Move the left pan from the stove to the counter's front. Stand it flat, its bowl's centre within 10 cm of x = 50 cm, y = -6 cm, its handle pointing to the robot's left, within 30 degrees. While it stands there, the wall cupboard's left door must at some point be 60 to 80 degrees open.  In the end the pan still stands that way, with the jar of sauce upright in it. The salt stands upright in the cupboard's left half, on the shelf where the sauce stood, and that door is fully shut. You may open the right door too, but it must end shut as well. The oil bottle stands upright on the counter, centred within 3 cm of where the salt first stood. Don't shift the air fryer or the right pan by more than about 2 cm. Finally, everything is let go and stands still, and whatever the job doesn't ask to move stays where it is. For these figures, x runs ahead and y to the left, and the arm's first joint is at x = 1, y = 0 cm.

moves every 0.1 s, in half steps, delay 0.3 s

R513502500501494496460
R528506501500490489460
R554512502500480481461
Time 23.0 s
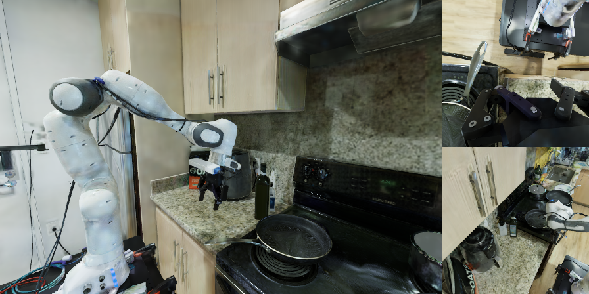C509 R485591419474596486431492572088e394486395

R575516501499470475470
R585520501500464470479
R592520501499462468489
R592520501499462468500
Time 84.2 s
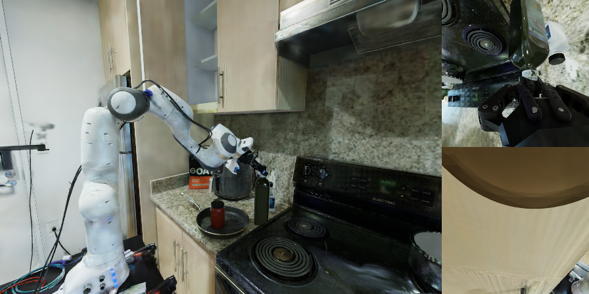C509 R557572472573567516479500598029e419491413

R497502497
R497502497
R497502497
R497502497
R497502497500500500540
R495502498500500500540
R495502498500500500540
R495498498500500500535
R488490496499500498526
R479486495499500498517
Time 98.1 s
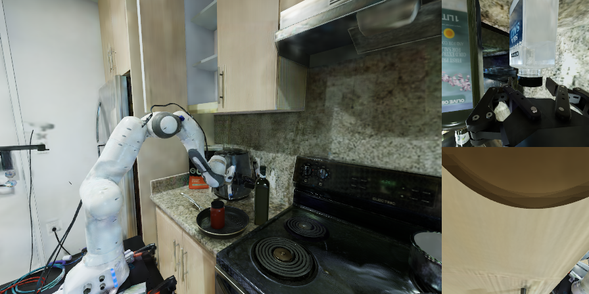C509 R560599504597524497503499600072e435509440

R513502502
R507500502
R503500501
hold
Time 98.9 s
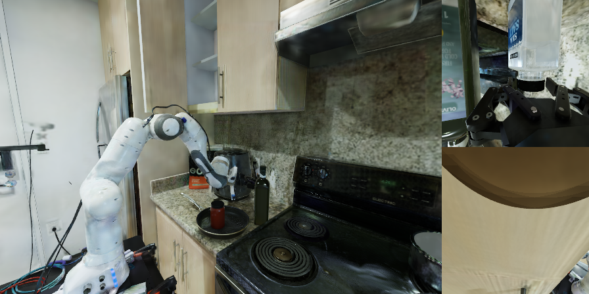C509 R563600504597524497503499600072e437511440

hold
hold
hold
R504500501500500500494
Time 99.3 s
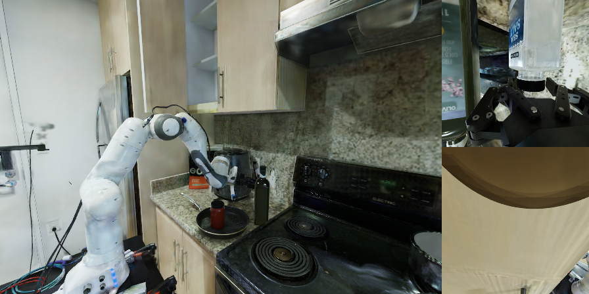C509 R563600504597524497503500600072e437511440

R509500501500500500494
R509500501500500500460
R506500500500500500460
R504502501500500500460
R502502499500500500460
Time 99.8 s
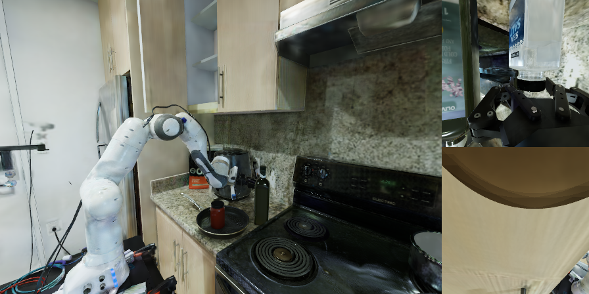C509 R564600504597524497503501600065e437511440

R502502499500500500460
R502502499500500500460
hold
hold
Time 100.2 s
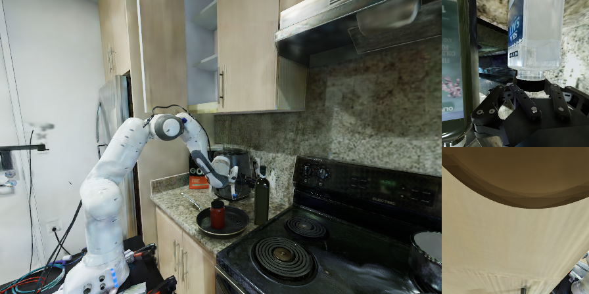C509 R564599504597524498502501600054e437511440

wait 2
R496484501
R488466502500498500490
R462436495500496500490
R433404486502494499490
R399378468
R411386464
R392380448501498496490
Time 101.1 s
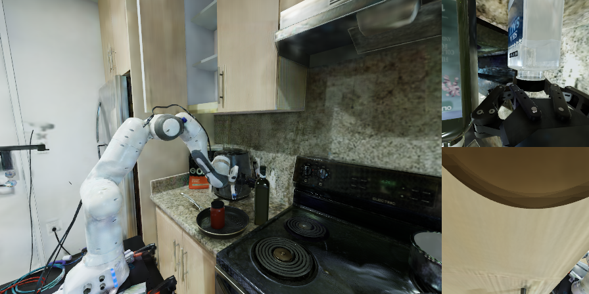C509 R564599505597526499501501600054e436510439

R381380441
R401402449
R390392448
R383382453501500496490
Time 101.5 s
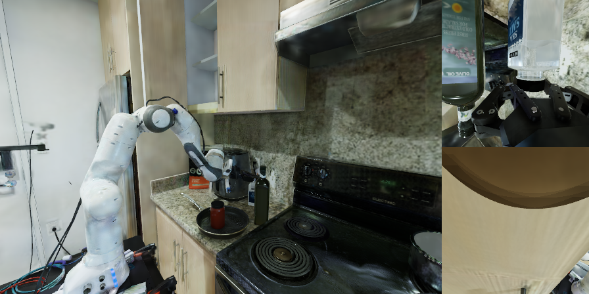C509 R554588503597526502498500600054e428501433

R405398460
R397386461
R390374465502500495490
R411396471
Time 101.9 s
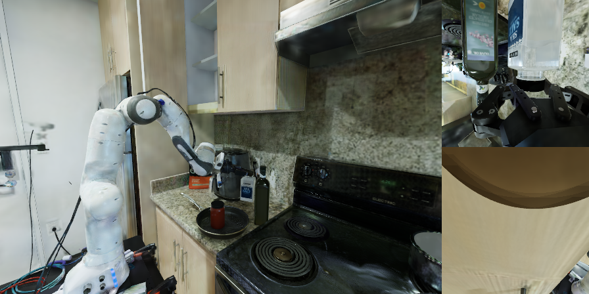C509 R542578499596527503497501600054e418494425

R401382474
R396374478502498495490
R387360481
R408384480
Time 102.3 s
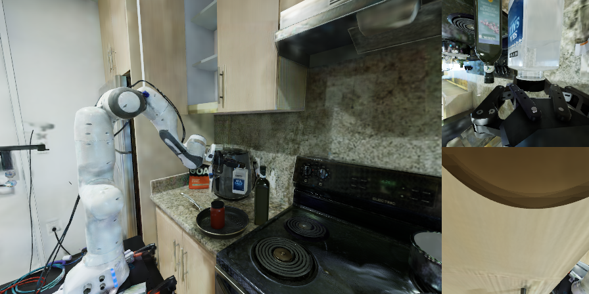C509 R531566498596526504495501600054e407489416

R405380479
R403378478501500496490
R396366482501498496490
R416390479
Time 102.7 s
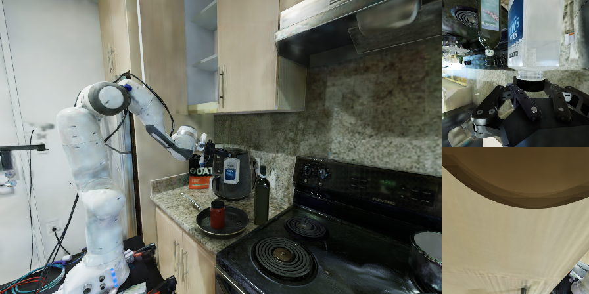C509 R519552500596526506493500600054e396486407

R415384477502500495490
R416380479502500495490
R410366488501498496490
R409350497502494495490
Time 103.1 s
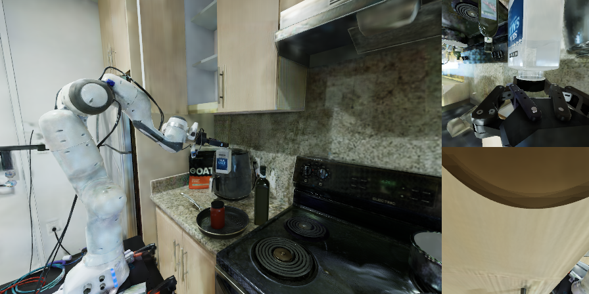C509 R508537502596526510490501599054e388486399

R415340501502492495490
R425336506502490495490
R434336511502490495490
R441338519502486495490
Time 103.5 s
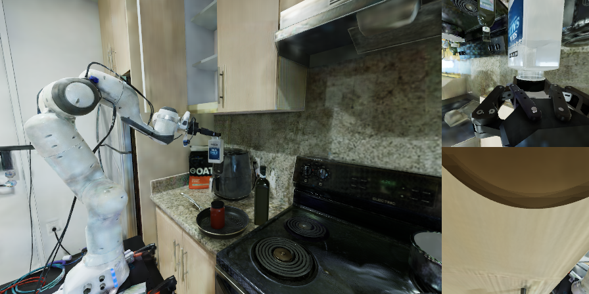C509 R496522505595526515485501599054e381488392

R448340527503484497490
R453340534503482497490
R459338538504480499490
R462336543502476499490
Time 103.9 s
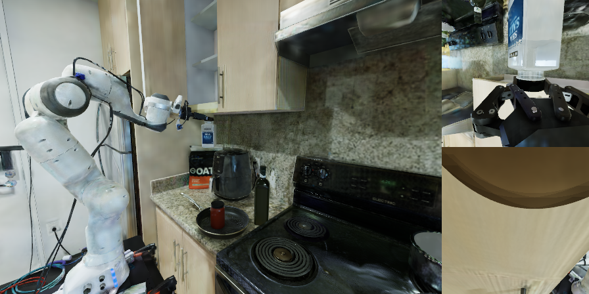C509 R486500510594524523476501597054e379489386

R466338548503474501490
R468338554503474501490
R470340558503474501490
R471340561503474501490
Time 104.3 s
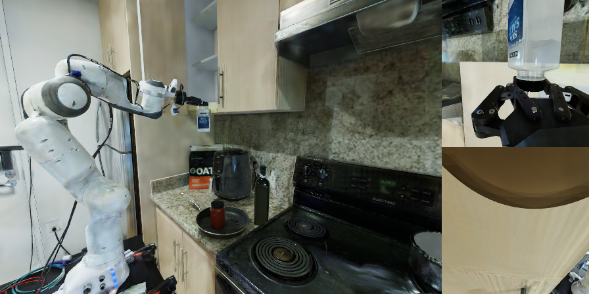C509 R479479516592523533466501594054e380489386

R472340563504474501490
R473338565504474501490
R471336566504472501490
R476344568504474501490
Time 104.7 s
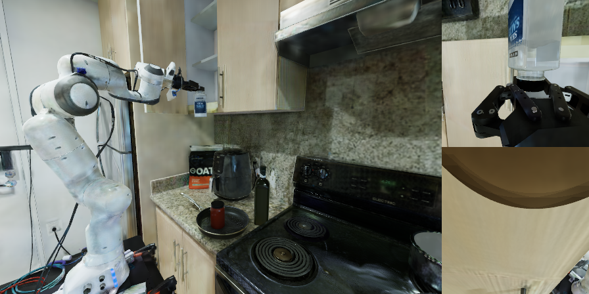C509 R473458524586522545453501588054e384488389

R483350572502474499490
R506380576502480499490
R527404582503482501490
R531434568503488501490
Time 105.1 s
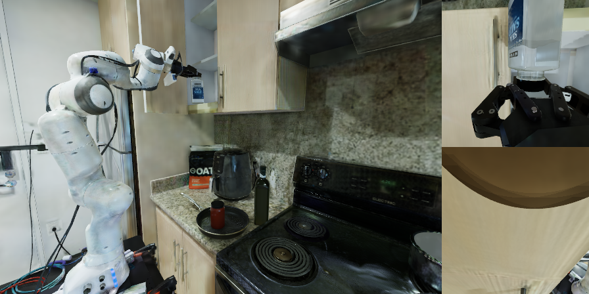C509 R468437532579521557441501581054e390486398

R544458569504492501490
R550472569504492499490
R556478571506492498490
R563482573508492497490
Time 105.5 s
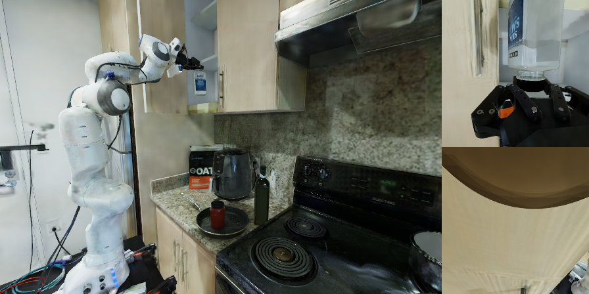C509 R471426542574521564435501576054e396487411

R567484574508494497490
R566486570508494497490
R562492567508496497490
R554496561508496497490
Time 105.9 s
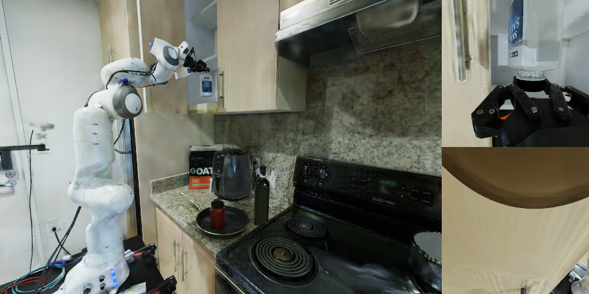C509 R480427552572521566433502574054e402489422

R545496554508496497490
R529500540508496497490
R517500528508498497490
R506500517508498497490
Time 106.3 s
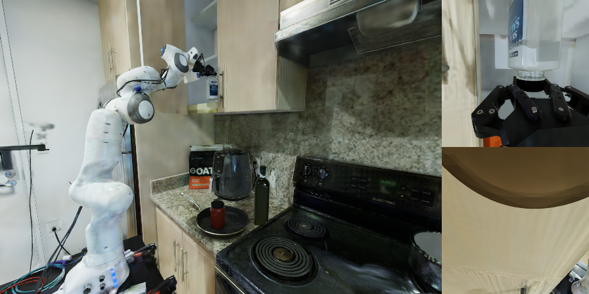C509 R490432562572521566432502573054e409494433

R498494507506498500490
R497494503506500500490
R499498504
R502502506
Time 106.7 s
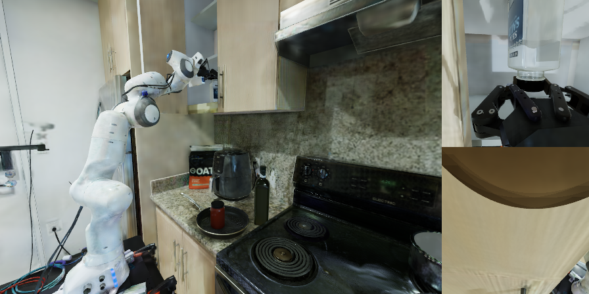C509 R495435567571519567431502572054e412497438

R505506509
R506510511
R506512511
R505512507
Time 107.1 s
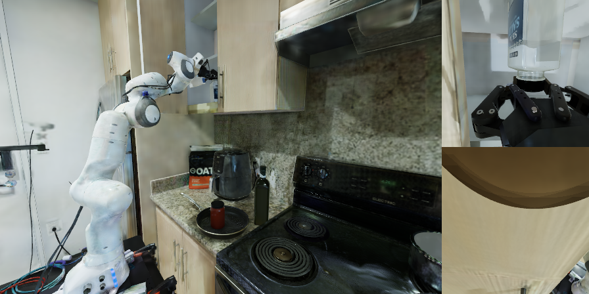C509 R496435568571518568431502572054e412498439

R502512506
R502512506
R501512504
R501512504
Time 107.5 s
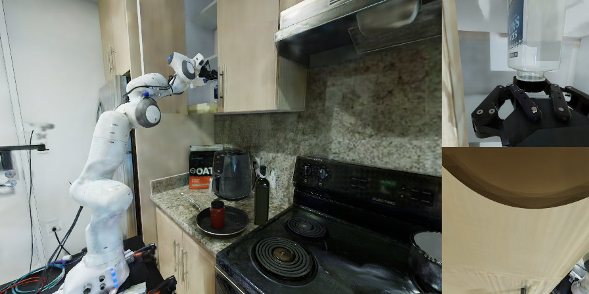C509 R496435568571517568430502572054e413498439

R499512504
R498510505
R496510506
R496510506
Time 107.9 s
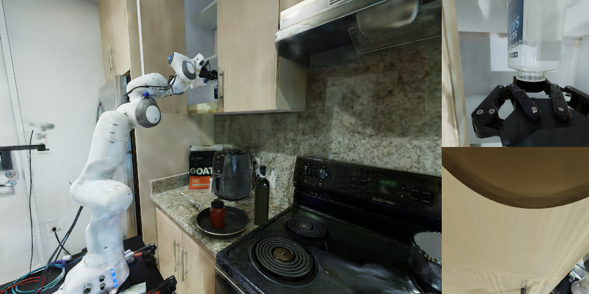C509 R497435568571517568431501572054e413498439

R496510506
R496510506
R496510506
R496510506
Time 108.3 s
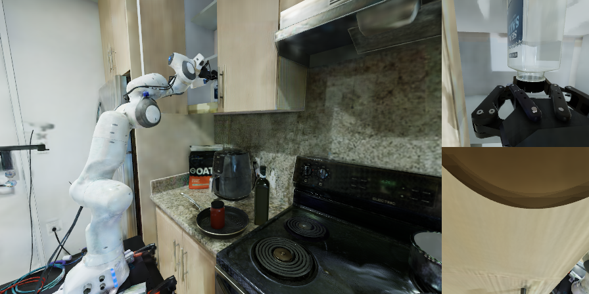C509 R497435568572516568431500573054e413498439

R496510506499498503517
R495510504499498503517
R495510504499498503517
R494506502499500503511
R488494485
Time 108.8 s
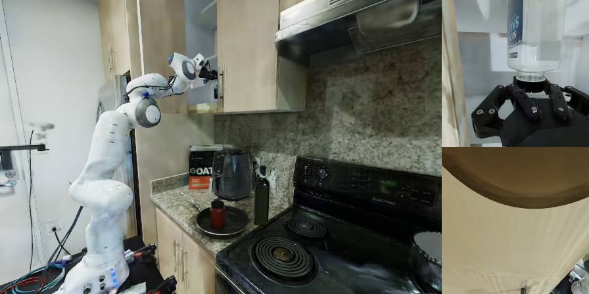C509 R497435568572517568431500573056e413498439

R483486472
R462486452
R441486432
R425490416
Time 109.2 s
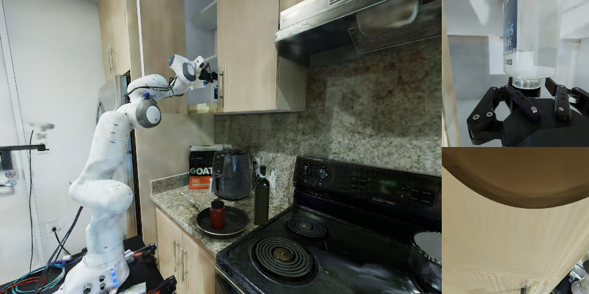C509 R496438570571518568431500572071e412498439

R434494424
R433506420498498501460
R433518420498498501460
R427524416498498501460
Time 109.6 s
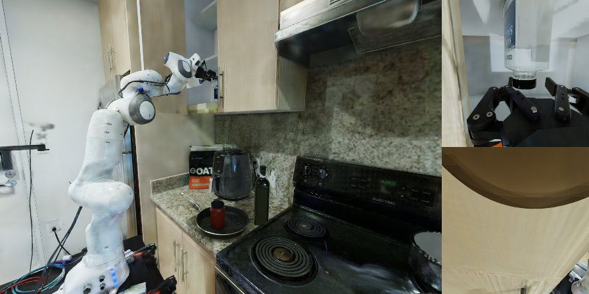C509 R490436565572518567432500573071e408494433

R439522431497498499460
R432526429497498499460
R429532428497498499460
R422536424498498501469
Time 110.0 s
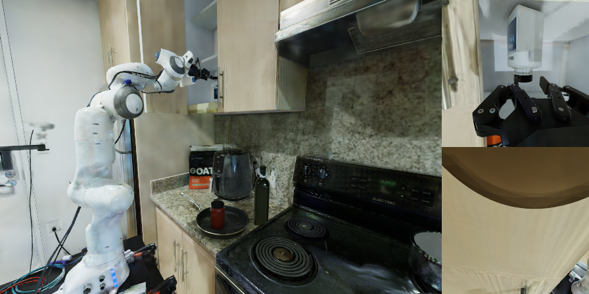C509 R482436556572519567432499573045e402489420

R433530433498498501478
R432532429497500499487
R430534425
R425538421497500499500
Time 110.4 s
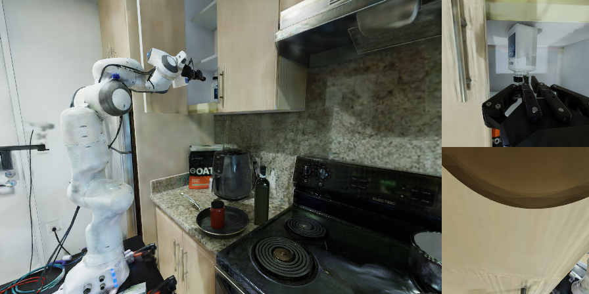C509 R473440549571520567431499573009e397487409

R436532429
R437532425496502501500
R435532421
R428534418
